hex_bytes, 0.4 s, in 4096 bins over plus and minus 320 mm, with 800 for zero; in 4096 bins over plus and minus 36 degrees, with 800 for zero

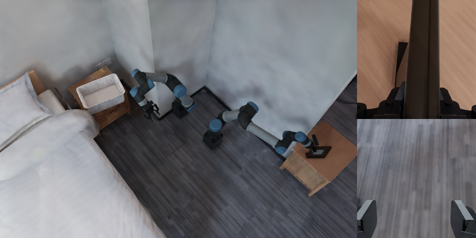R -181 2173 1253, 55 73 -40, -70 15 -70, 57. L 1149 2364 1050, 67 74 -7, 4 -13 -99, 15. Camera 2947, 0 87 49, 100 0 0

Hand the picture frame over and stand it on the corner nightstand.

80080080080080080052A7FF8018007FF8087FC5A6
